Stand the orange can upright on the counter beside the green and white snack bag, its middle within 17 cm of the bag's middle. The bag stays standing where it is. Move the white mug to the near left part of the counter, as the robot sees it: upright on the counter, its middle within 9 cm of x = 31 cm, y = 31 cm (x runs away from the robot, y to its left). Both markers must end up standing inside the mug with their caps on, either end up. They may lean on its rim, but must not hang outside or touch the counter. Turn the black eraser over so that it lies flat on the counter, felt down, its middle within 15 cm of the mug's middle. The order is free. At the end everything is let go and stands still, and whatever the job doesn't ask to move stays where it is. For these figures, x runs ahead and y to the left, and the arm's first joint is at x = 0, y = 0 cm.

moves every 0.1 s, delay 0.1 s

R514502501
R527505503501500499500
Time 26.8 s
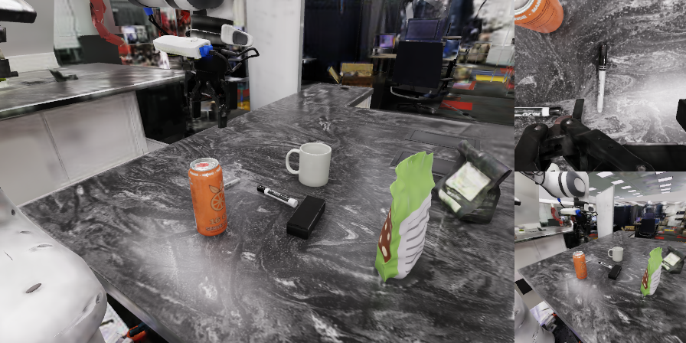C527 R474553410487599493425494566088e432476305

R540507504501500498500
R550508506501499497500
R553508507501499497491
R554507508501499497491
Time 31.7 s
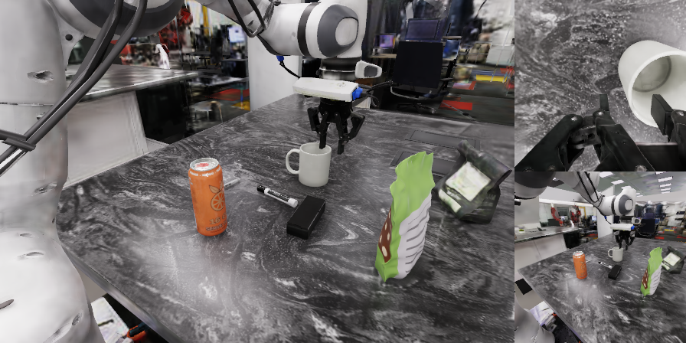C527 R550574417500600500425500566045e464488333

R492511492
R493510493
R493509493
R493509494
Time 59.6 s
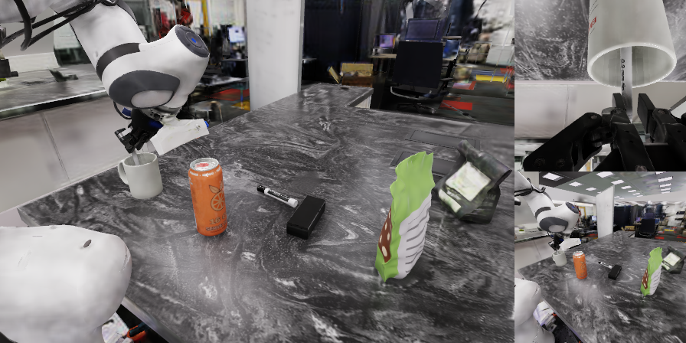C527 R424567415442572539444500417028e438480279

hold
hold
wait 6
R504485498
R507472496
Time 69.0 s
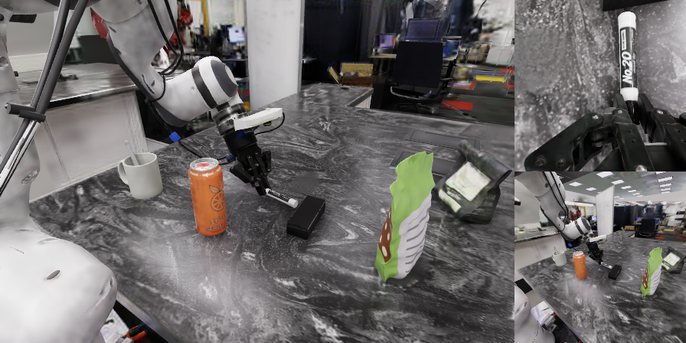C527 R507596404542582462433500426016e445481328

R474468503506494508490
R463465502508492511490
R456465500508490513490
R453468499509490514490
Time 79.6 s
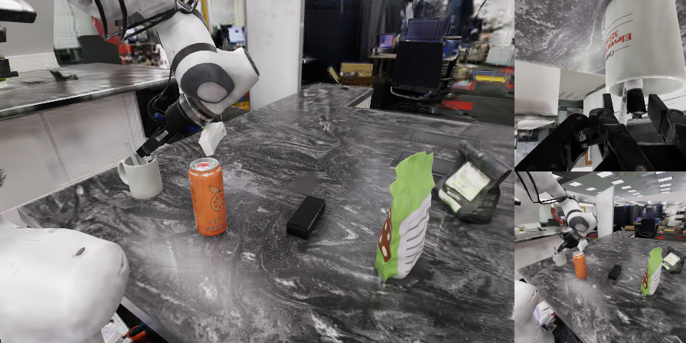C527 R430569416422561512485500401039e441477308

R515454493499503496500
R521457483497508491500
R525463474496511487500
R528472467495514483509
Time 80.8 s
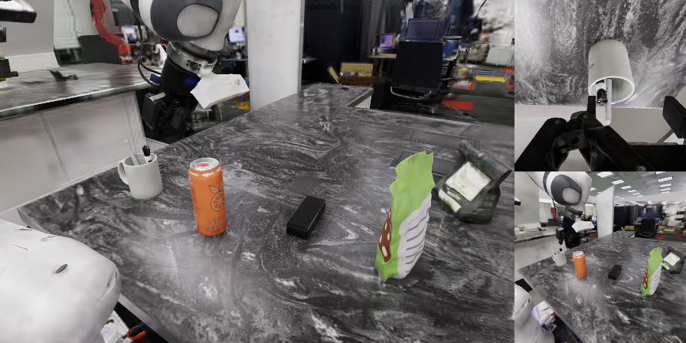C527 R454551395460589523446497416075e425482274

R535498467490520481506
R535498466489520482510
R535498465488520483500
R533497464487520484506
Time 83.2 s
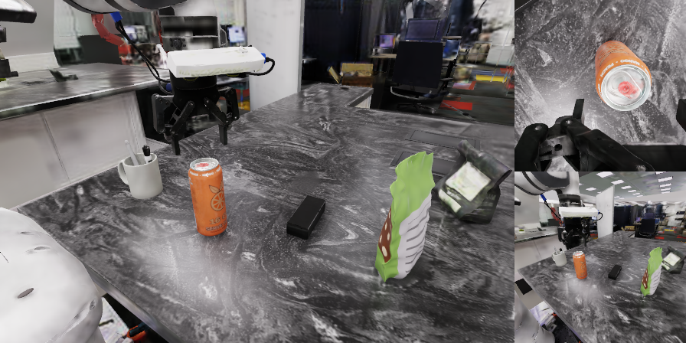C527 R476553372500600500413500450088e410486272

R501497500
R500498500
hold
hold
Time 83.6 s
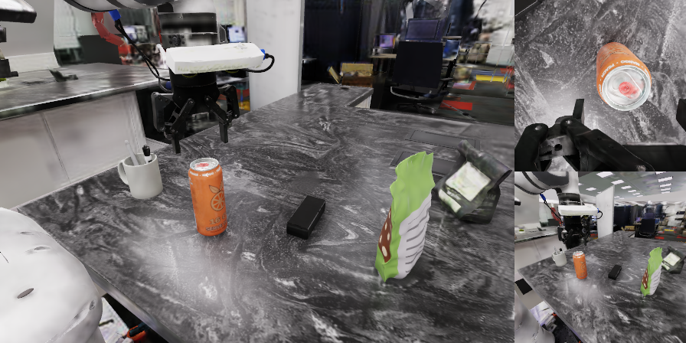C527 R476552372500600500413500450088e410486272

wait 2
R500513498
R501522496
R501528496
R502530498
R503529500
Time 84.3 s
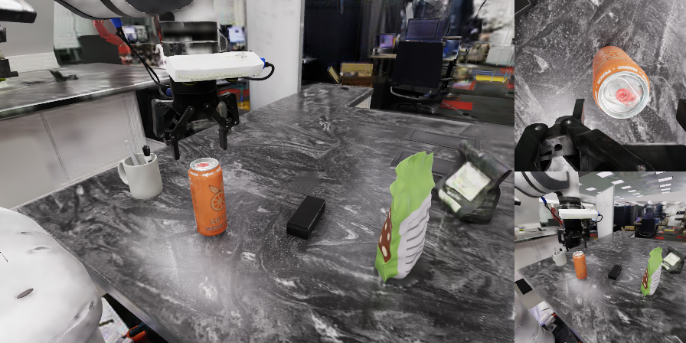C527 R476557370499600497413498450088e410486272

R503525501503499499500
R503522502503499499500
R503519503503499499500
R502517503503499499500
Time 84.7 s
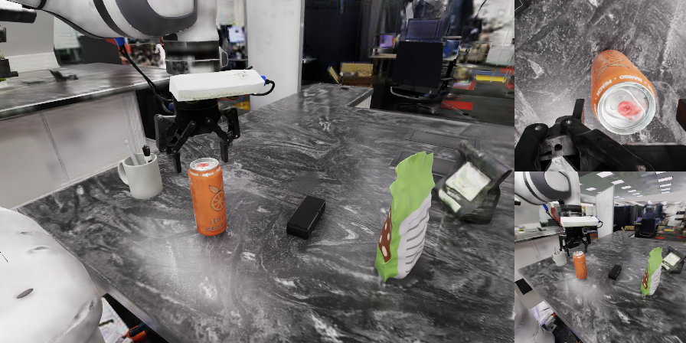C527 R476563370499600497413498451088e410486272

R502515503503499499500
R502515503503499499500
R502515504503499499500
R502513504503499499500
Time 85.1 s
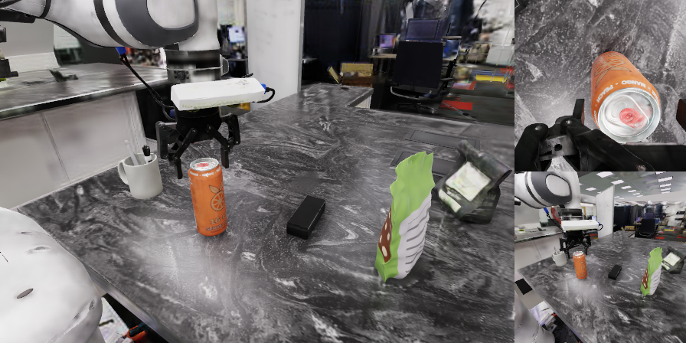C527 R476565370499600497413498451088e410486272

R502510504503499499500
R502508504503499499500
R502507504503499499500
R502506504503499499460
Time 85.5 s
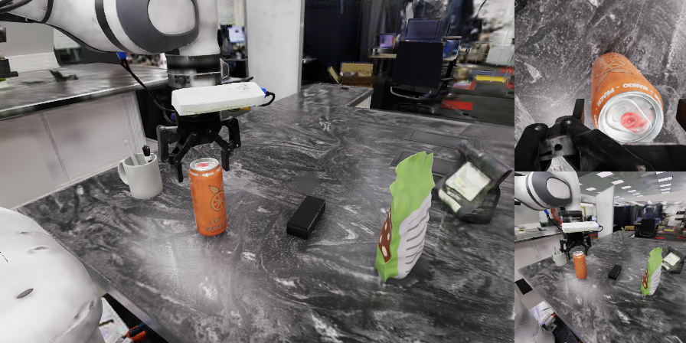C527 R477566370500600498413499451088e410486272

R501505503503499500460
R500503502502499500460
R499501501501499500460
R498500500501498501460
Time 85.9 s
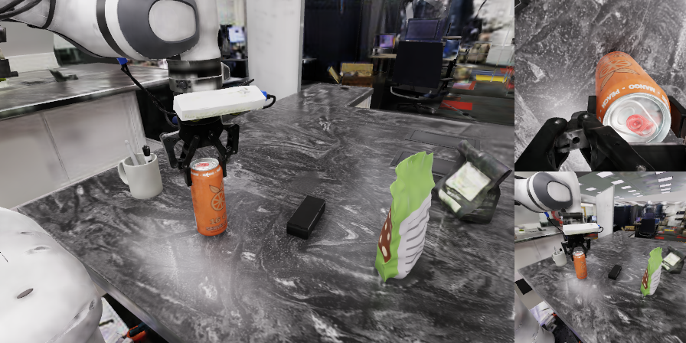C527 R477568371500600499413500451066e410486272

R498500500501498501460
R498500500501499501460
hold
hold
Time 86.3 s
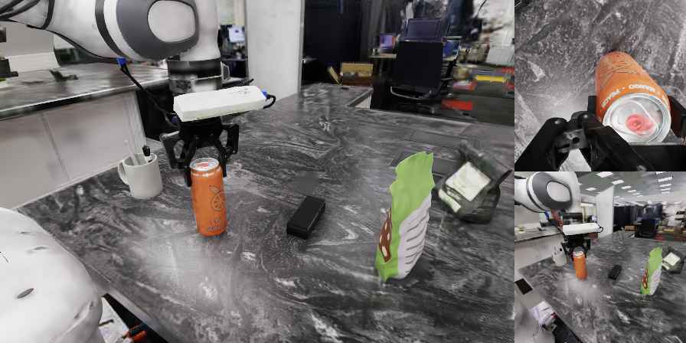C527 R477568370500600500413500450066e410487271

R498500501
R498500501
R498500501
hold
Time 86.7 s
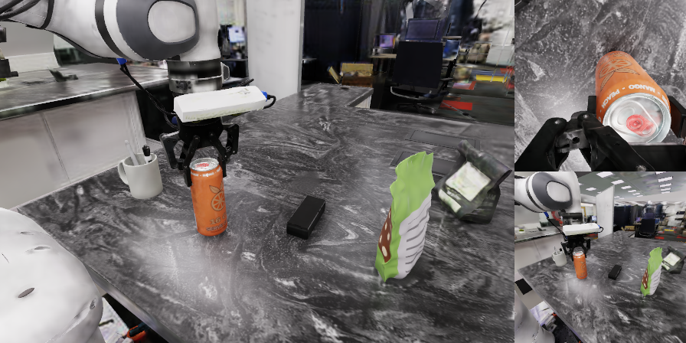C527 R477568371500600500414500450066e410487271

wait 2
R505490498
R511479496
R523474491
R533468487
R543467483
R549469480498500498490
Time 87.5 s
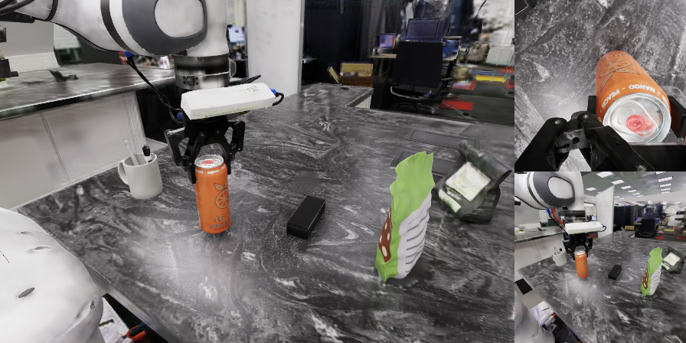C527 R483563368498600503414500450066e412486271

R552472479497500498490
R553474479496500498490
R553475479496500499490
R553475479495500499490
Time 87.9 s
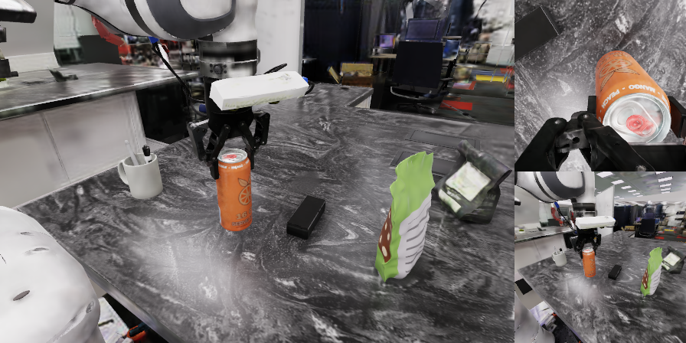C527 R494560363499600504414501450066e414485272

R554476478495500499490
R554477478495500499490
R554479478496500499490
R554480477496501499490
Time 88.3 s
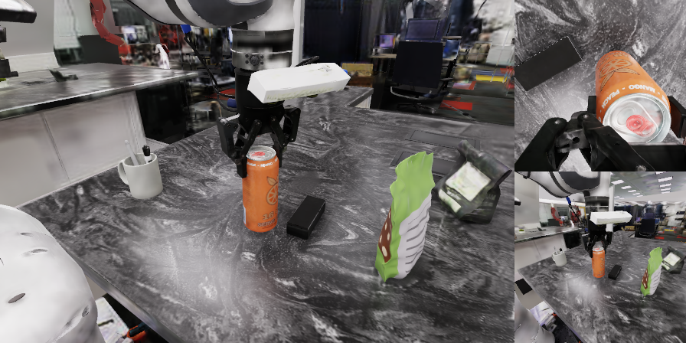C527 R507557359499600504414501449066e418483276

R554483477495501498490
R555485477495500498490
R554490477495500498490
R555494478496500498490
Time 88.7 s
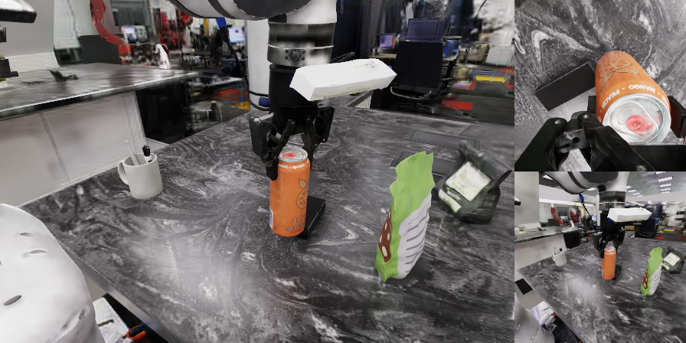C527 R519556353499600504414501450066e423480281

R553503480496500498490
R549508483496500498490
R540507487496500498490
R534507490496500497490
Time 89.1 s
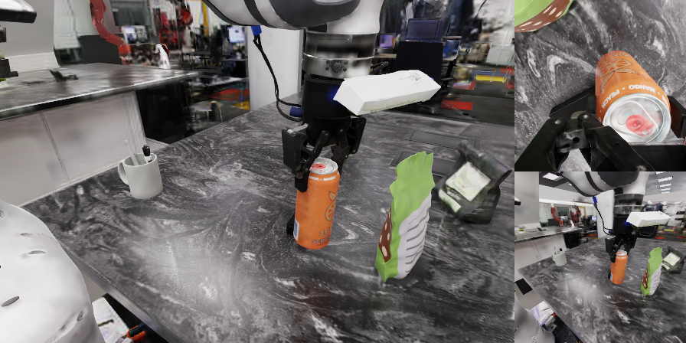C527 R529560348497600503413499450066e428478285

R529505491497500497490
R524500493497500497490
R519499493498500497490
R516499494498500497490
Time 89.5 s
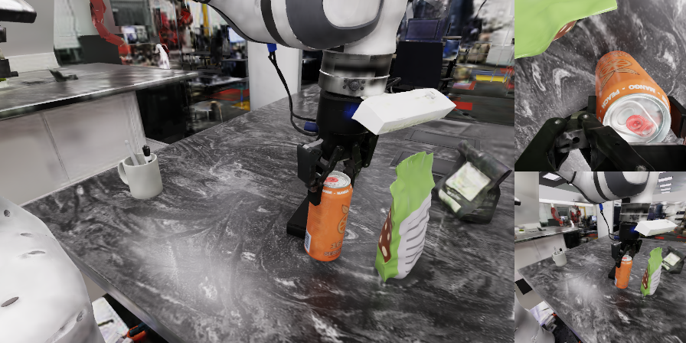C527 R533565347497600502413498450066e432478288

R515497495498500496490
R513498495498500497490
R512500495498500497490
R511501494498500497490
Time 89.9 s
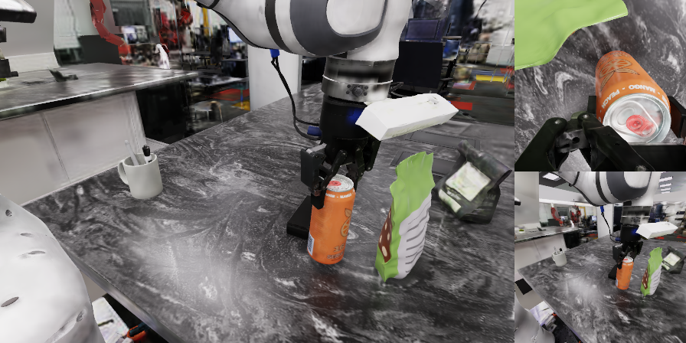C527 R534566347497600502413499450066e432477289

R511501494498500497490
R510500494498499497490
R510500494498499497490
R510501494498500497490
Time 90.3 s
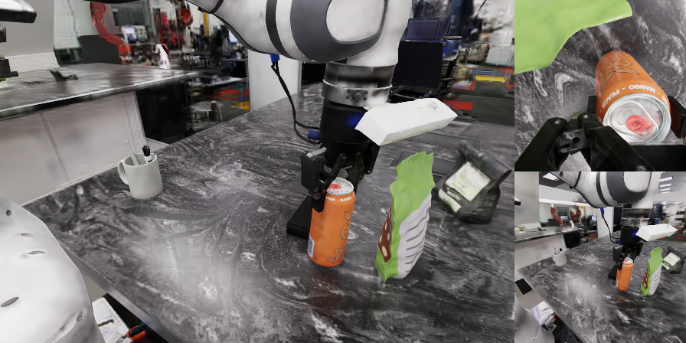C527 R534567348498600502413499450066e433477289

R510502494498500497490
R509501494498500497490
R509501493498500497490
R509501493498500498490
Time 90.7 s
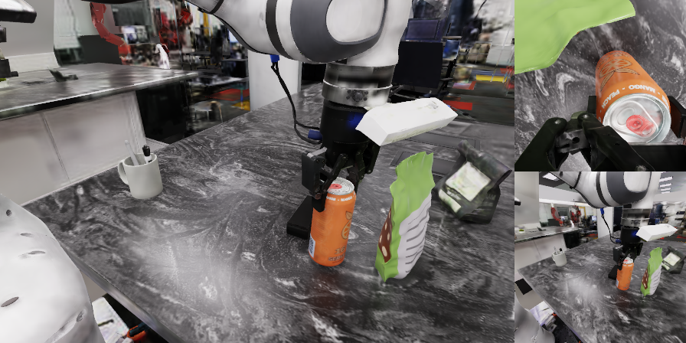C527 R535567348498600502413499450066e433477289

R509501493498500498490
R508501493498500498490
R507501494498500498490
R506501495
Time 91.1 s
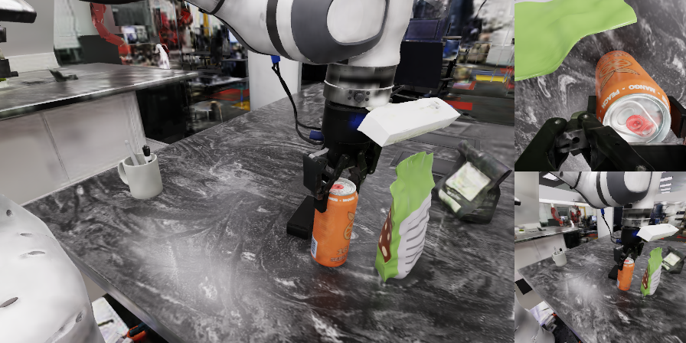C527 R536567347499600502413500450066e433477289

R505501496
R503501497
R502501498
hold
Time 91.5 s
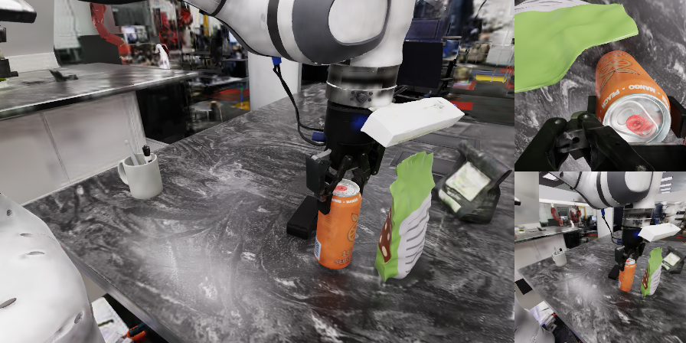C527 R537568346500600501413501450066e433477289

hold
hold
hold
hold
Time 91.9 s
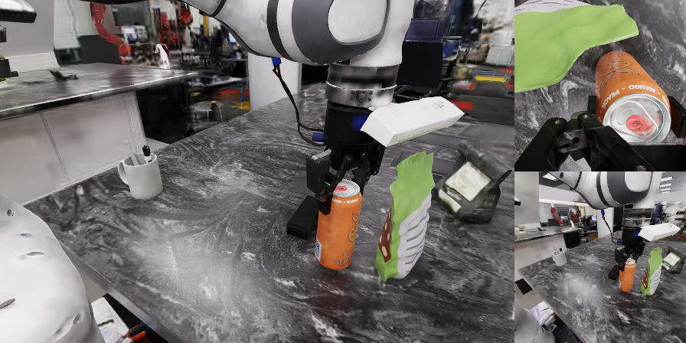C527 R537568346500600501413501450066e433477290

R500501500499500500522
R500501500499500500522
R501501500499500500522
R500500501500500500516
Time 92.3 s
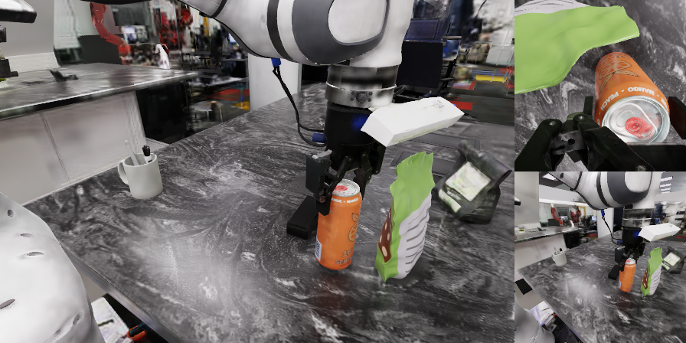C527 R537568345500600500413500450082e433477290

R499498502501500500507
R499496502
R499496502
R499496502
R498496502
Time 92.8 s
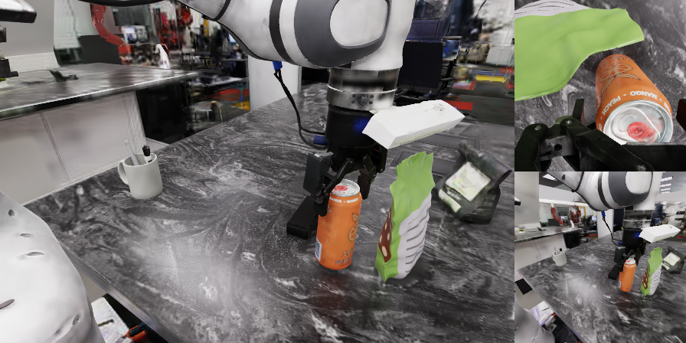C527 R537569346500600499413500450088e433477291

R498497502
R497498501
R497499501
R497486501
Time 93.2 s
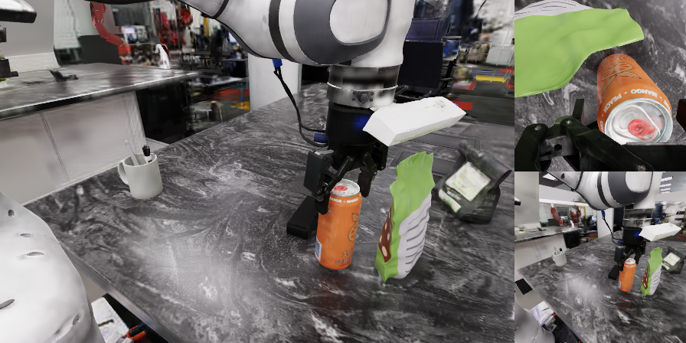C527 R537568346501600500413501450088e433477290

R497473501
R497460503499502501500
R496453505497504500500
R496453510494509499500
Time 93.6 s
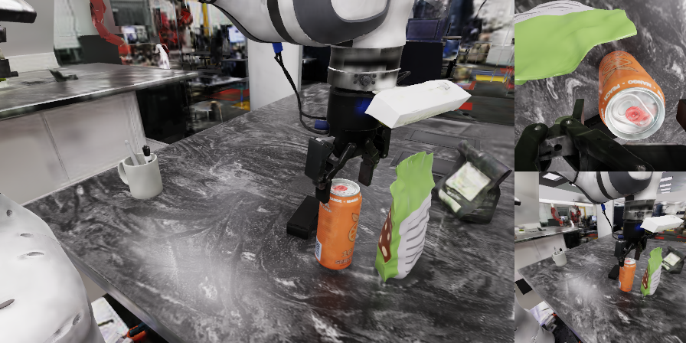C527 R537557347502600500413502450088e431477290

R496457514491514498500
R497470518486519497500
R499482519483522496500
R502498521481524496495
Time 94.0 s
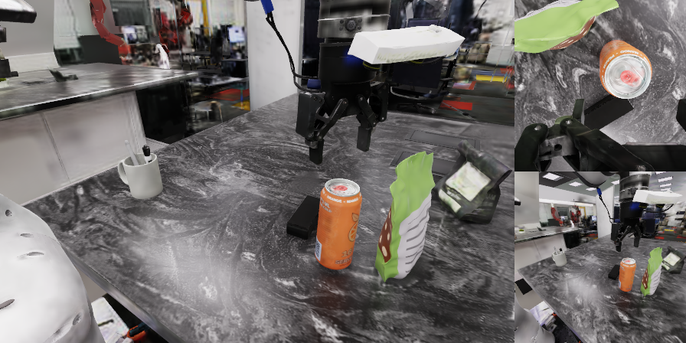C527 R535547352505600493408502461088e431477292

R504510522480525497495
R506518522480526498493
R506522523479526498500
R507525523479526499494
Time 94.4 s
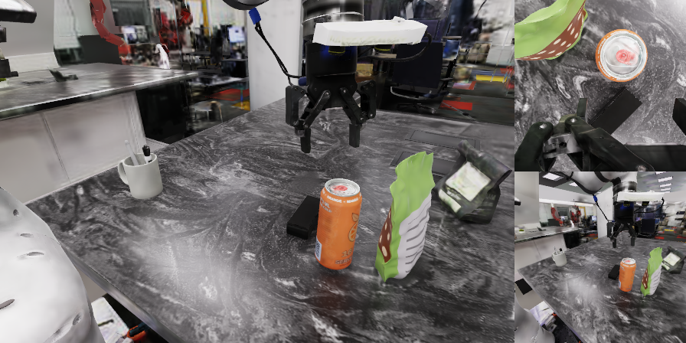C527 R533550359505597476402500482080e437477301

R506527524479525499500
R506530525479525500495
R506533525479525500500
R506535526479525501500
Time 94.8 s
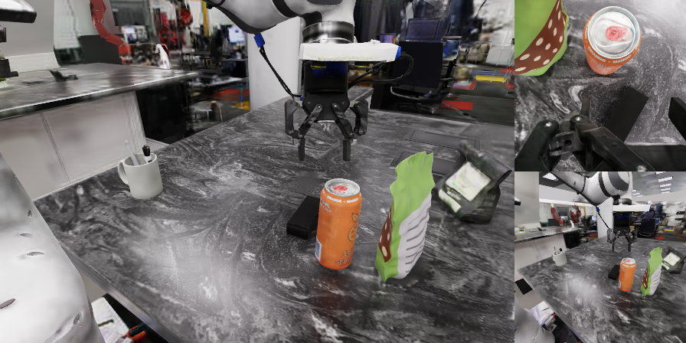C527 R533559366496592460400498505074e447479314

R506536527479525501500
R505536527479524502500
R504534527481522503500
R503528524485518503500
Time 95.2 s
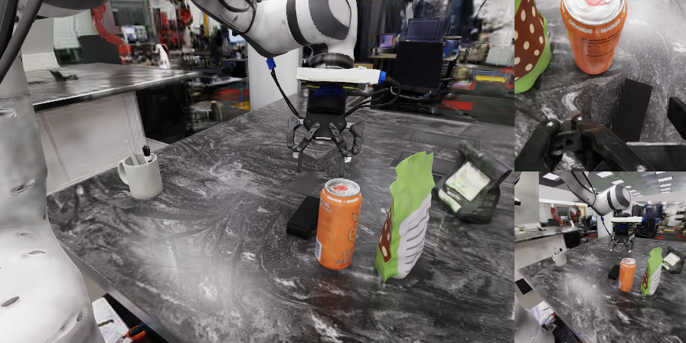C527 R533569372484583446403499526074e459485328

R502523522488516503500
R501518519490515503500
R500514517491514502500
R500512514492512502500
